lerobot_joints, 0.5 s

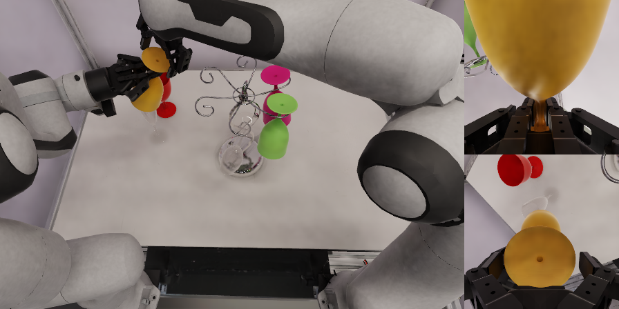R joints 30 10 13 -96 17 122 32, 464 202 409, 2 41 -91, -65 -69 -33, 85. L joints 12 -8 10 -147 -90 88 -75, 467 217 376, 34 -94 5, 92 35 18, 10. Camera -98 9 947, 50 2 -87, 3 -100 -1
{"right_j1.pos": 30.4, "right_j2.pos": 10.1, "right_j3.pos": 13.5, "right_j4.pos": -95.8, "right_j5.pos": 16.9, "right_j6.pos": 122.5, "right_j7.pos": 32.3, "right_grip.pos": 99, "left_j1.pos": 12.4, "left_j2.pos": -8.2, "left_j3.pos": 9.5, "left_j4.pos": -147.3, "left_j5.pos": -89.7, "left_j6.pos": 87.6, "left_j7.pos": -75.2, "left_grip.pos": 12}

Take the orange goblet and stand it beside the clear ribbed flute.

{"right_j1.pos": 28.4, "right_j2.pos": 5.0, "right_j3.pos": 12.0, "right_j4.pos": -98.1, "right_j5.pos": 20.8, "right_j6.pos": 119.9, "right_j7.pos": 30.0, "right_grip.pos": 100, "left_j1.pos": 12.9, "left_j2.pos": -7.9, "left_j3.pos": 10.6, "left_j4.pos": -147.3, "left_j5.pos": -88.3, "left_j6.pos": 86.9, "left_j7.pos": -71.7, "left_grip.pos": 0}
